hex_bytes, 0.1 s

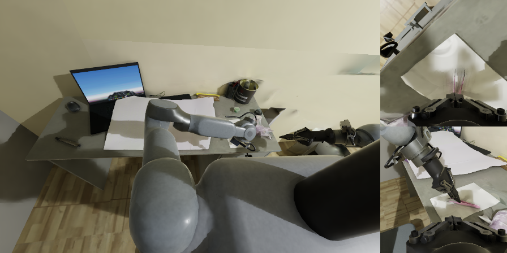R 525 573 386, -77 57 28, 34 0 94, 0. L 372 707 478, 34 83 45, -80 0 60, 1. Camera 726, 8 80 59, 100 -10 0

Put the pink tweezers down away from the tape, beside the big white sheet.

800800800800800800FFF7F27EE7FD8057F3802FFF
